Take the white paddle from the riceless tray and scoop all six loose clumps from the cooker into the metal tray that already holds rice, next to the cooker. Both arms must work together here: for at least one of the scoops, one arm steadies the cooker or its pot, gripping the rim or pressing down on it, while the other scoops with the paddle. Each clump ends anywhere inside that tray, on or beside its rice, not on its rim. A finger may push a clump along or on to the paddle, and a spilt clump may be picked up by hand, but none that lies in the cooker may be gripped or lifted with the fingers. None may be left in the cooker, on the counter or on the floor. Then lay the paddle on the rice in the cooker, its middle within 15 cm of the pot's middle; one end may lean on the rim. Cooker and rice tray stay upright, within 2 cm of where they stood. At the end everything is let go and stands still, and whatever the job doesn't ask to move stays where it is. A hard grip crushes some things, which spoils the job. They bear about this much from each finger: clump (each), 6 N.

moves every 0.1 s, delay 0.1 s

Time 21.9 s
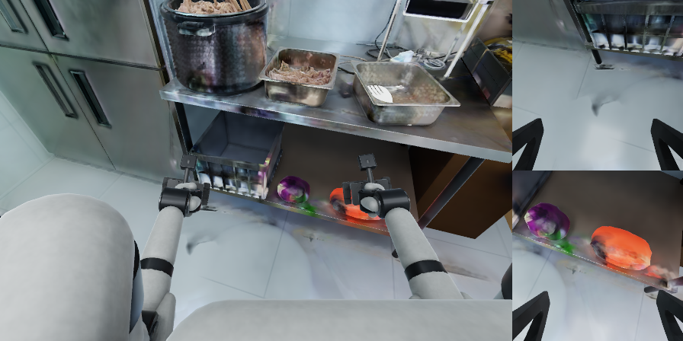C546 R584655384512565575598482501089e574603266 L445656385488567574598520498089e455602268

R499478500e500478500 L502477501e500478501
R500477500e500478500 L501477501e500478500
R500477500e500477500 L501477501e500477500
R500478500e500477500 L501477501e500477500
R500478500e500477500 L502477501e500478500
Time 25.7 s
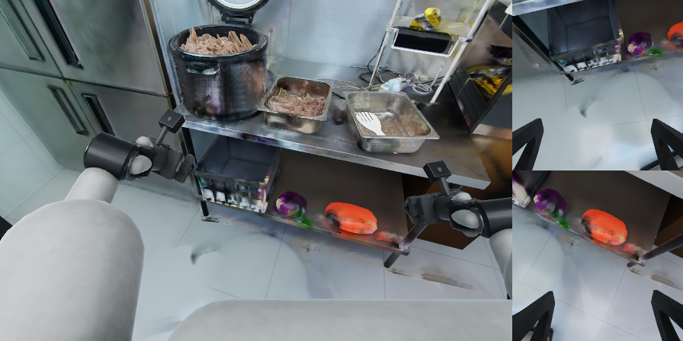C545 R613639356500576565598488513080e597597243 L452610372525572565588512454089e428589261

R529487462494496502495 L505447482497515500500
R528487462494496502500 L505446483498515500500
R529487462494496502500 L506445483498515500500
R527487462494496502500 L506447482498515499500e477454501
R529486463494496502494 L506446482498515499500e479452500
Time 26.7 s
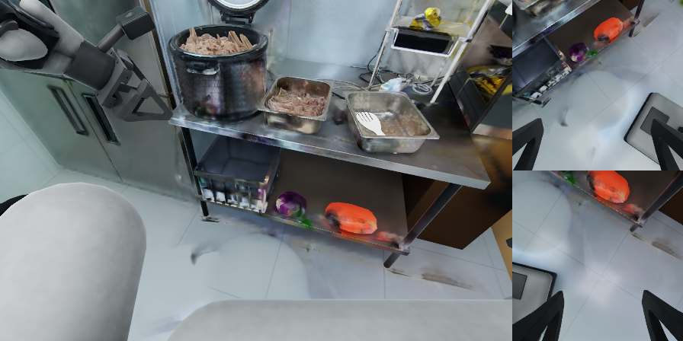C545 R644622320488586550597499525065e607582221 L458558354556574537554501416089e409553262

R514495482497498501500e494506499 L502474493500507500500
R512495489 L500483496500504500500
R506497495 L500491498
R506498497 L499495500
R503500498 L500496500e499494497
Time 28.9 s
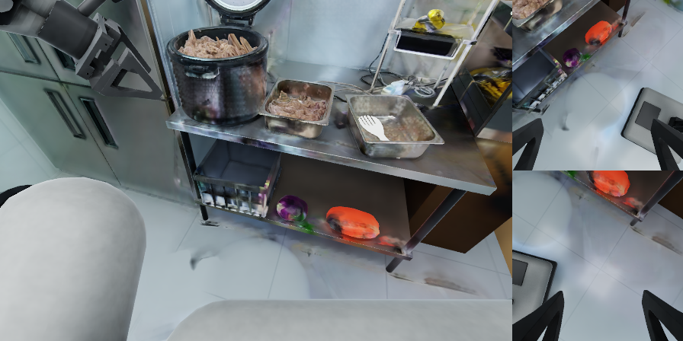C546 R648622309487587547597500525065e602584216 L458550350560574530544500410089e405546262

B519504498
B519504498
B519505498
B518505499
B518505499
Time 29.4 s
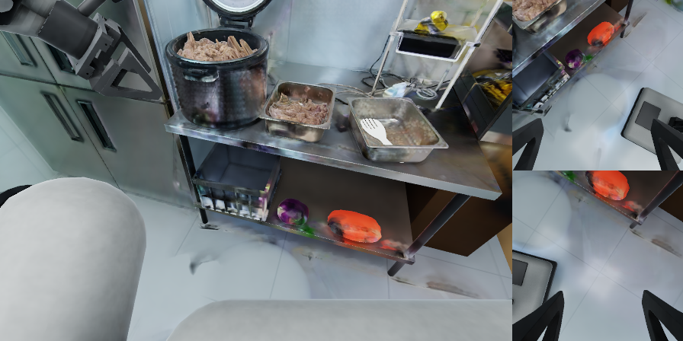C546 R649622311486587547596500528065e605584218 L458550349559574531546500411089e407546259

B518505499
B518505498
B519505498
B519505498
B519504498
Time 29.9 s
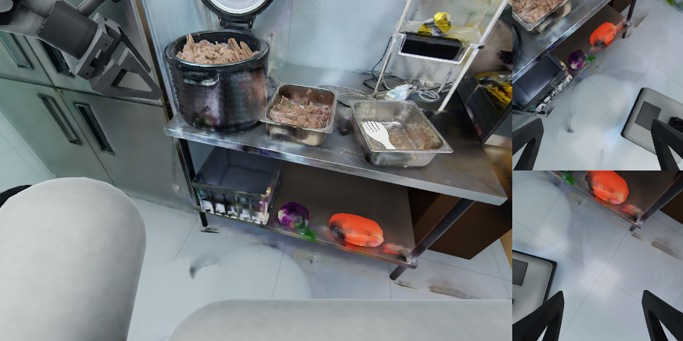C546 R648621309487587547596500527065e605583215 L458549347560574531545500411089e407545258

B518504499
B518504499
B518505499
B518505498
B519505498
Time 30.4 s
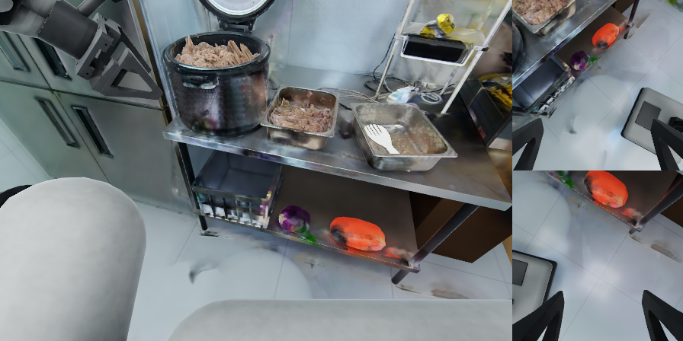C546 R649619306487587547596500527065e605582213 L459548345560574531545500411089e407543256

B519505498
B519505499
B518505499
B518505499
B518504498
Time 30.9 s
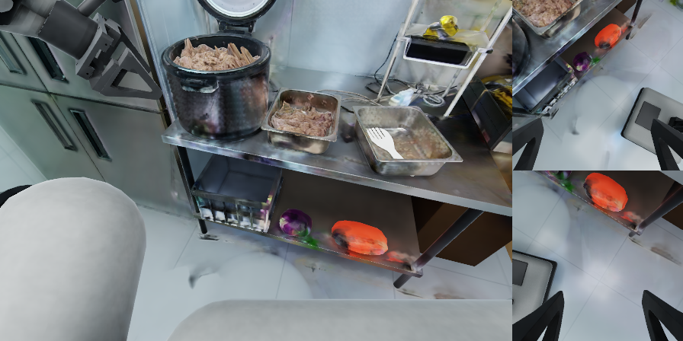C545 R649622312486587547596500528065e606584218 L458550349559574531546500411089e408546260

B518504498
B519504498
B519505499
B519505499
B519505499
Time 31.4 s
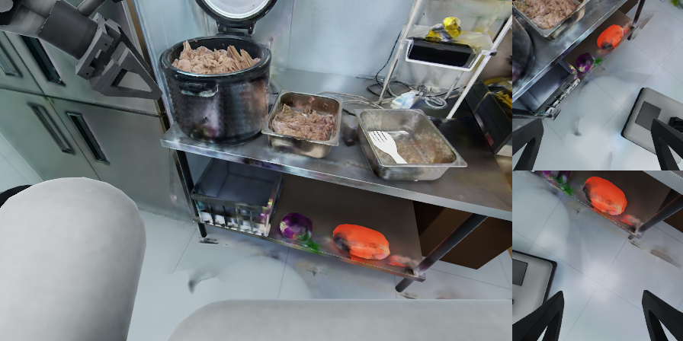C546 R648622311486587547596500527065e605584218 L458550349559574531546500411089e407546260

B518505498
B518505498
B518505498
B518504498
B519504499
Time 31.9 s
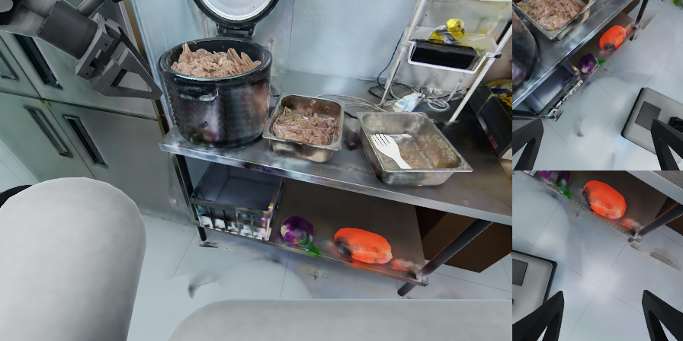C545 R648623311487587547596500526065e604586218 L458552351560574530545500411089e406547262

B519504499
B519505499
B518505498
B518505498
B518505498
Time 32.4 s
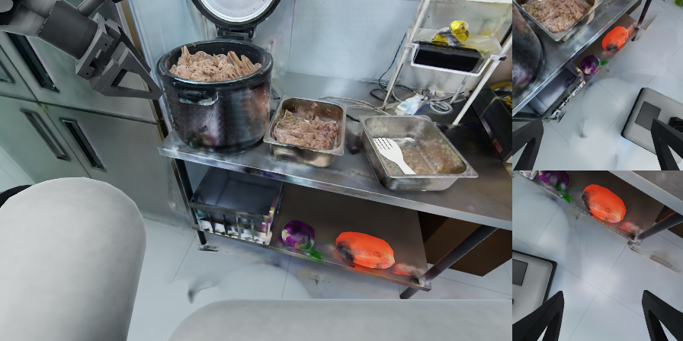C545 R649620312487587547596500526065e604582218 L459548351560574530545500411089e407544263

B518505499
B518505499
B518505499
B519504498
B519504498
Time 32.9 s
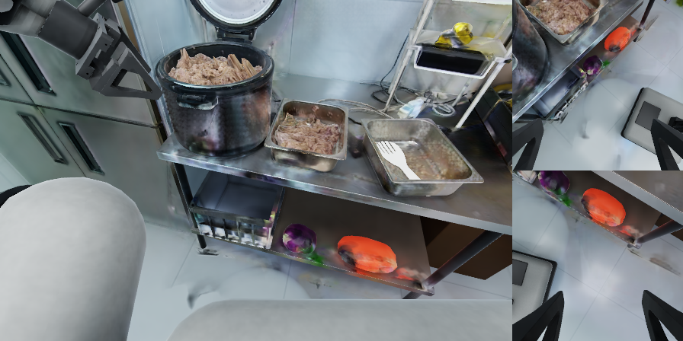C545 R648620312486587547596500528065e605582218 L457548349559574531546500411089e407544260

B519504498
B518505499
B518505499
B518505499
B518505498
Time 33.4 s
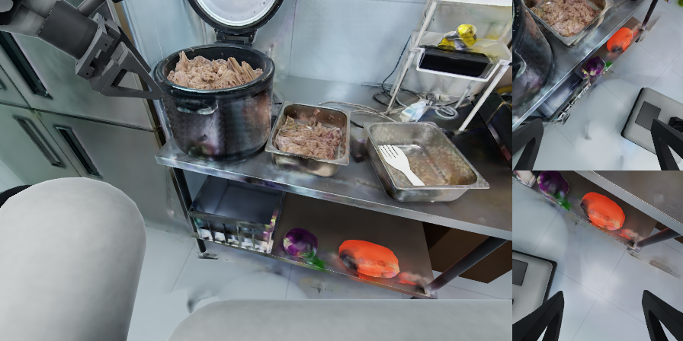C546 R649622311486587547596500528065e606584217 L459550347559574531546500411089e408546258

B519505498
B519505498
B519504499
B518504499
B518504499
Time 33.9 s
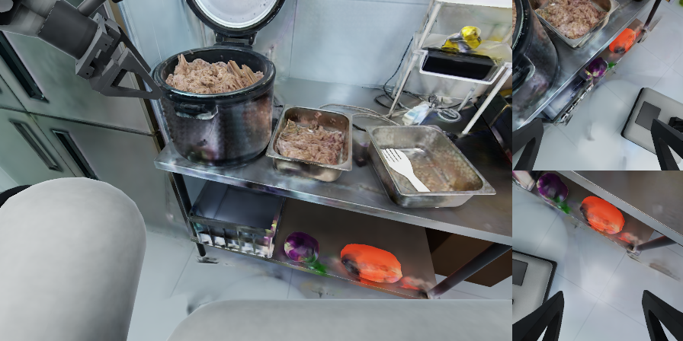C545 R644621309487587547596500527065e600584216 L454550349560574530545500411089e402545260

B518505498
B518505498
B519505498
B519505498
B519505499
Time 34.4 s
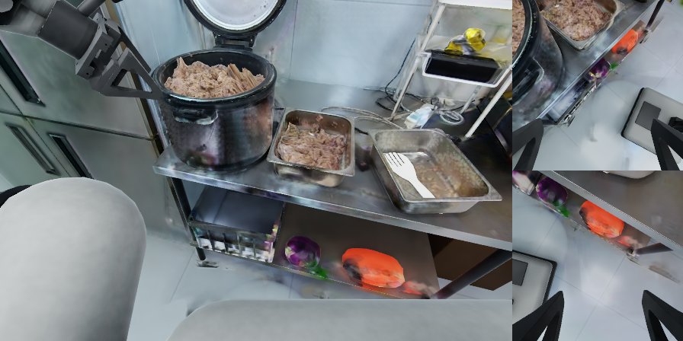C545 R648620311487587547596500527065e604582218 L458548350560574530545500411089e406544261

B518505499
B518505499
B518504498
B518504498
B519504498
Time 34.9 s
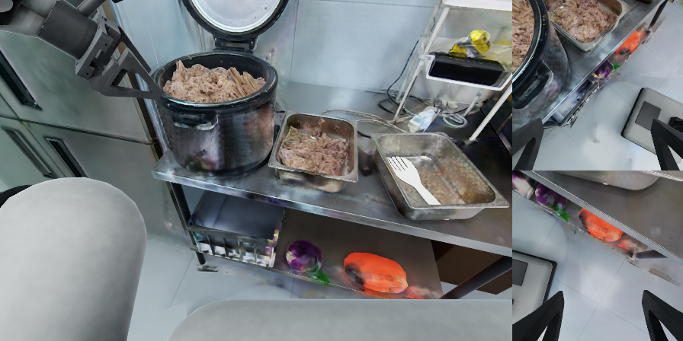C545 R648619311486587547596500527065e605581218 L458547349559574531546500411089e407543260

B519505499
B519505499
B518505499
B518505498
B518505498
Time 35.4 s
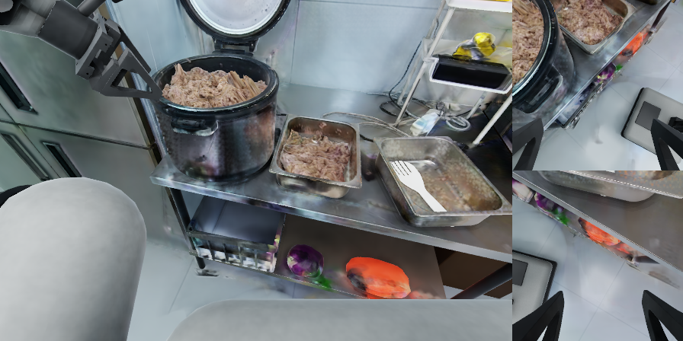C545 R650623307487587547596500527065e606585214 L460551346560574531545500411089e408547257

B518505498
B519505499
B519505499
B519504499
B518504498
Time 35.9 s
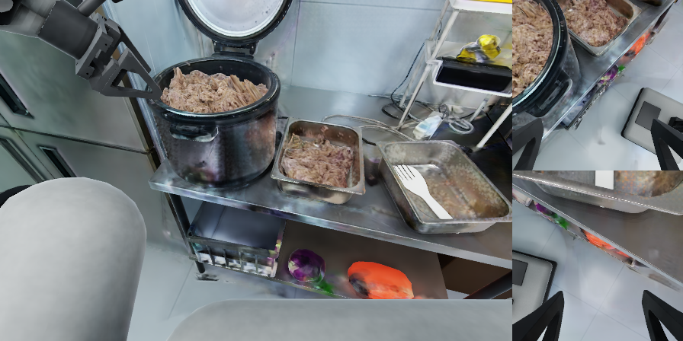C546 R647622310486587547596500528065e604585217 L457551348559574531546500411089e406546258

B518504498
B518505498
B518505499
B519505499
B519505499
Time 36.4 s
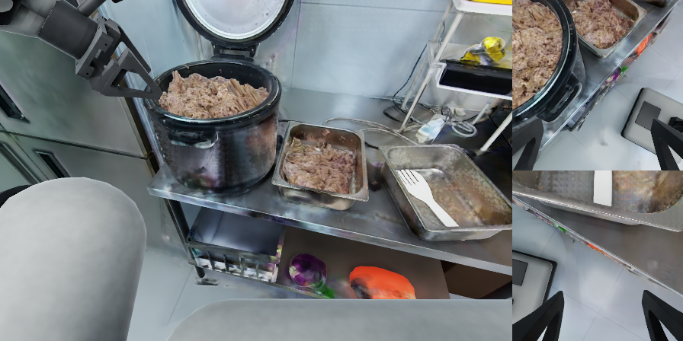C545 R649620310487587547596500527065e606582217 L459548349560574531545500411089e408544260

B519505498
B518505498
B518505498
B518504499
B518504499
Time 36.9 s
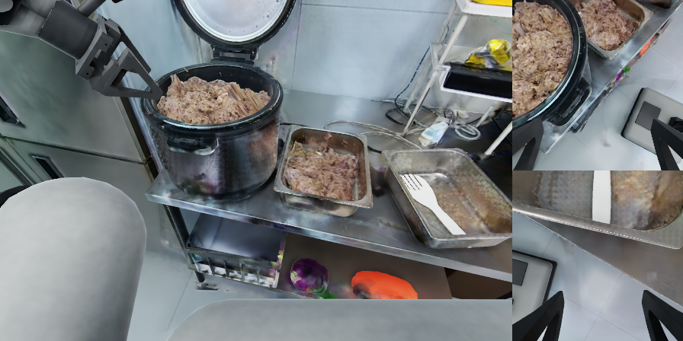C547 R652623308487587547596500527065e608585214 L461551346559574531546500411089e410547257

B519504499
B519505498
B519505498
B518505498
B518505499
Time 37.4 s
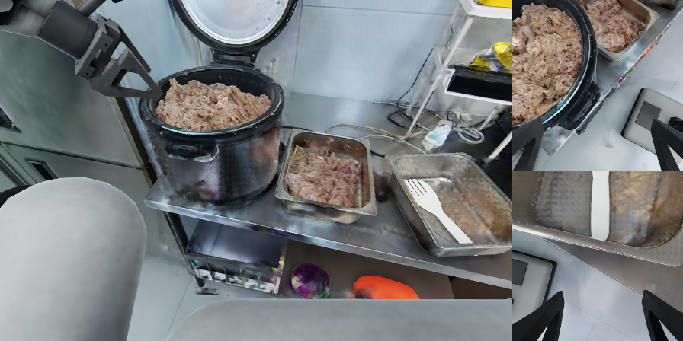C546 R649621308487587547596500526065e604584215 L459550348560574530545500411089e407545260

B518505499
B518505498
B519505498
B519505498
B519504499
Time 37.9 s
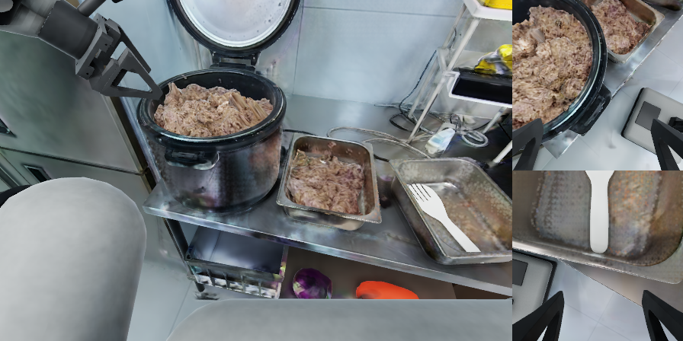C545 R648619311487587547596500526065e603582218 L458548351560574530545500411089e406543262

B518504499
B518504499
B518505498
B518505498
B518505499
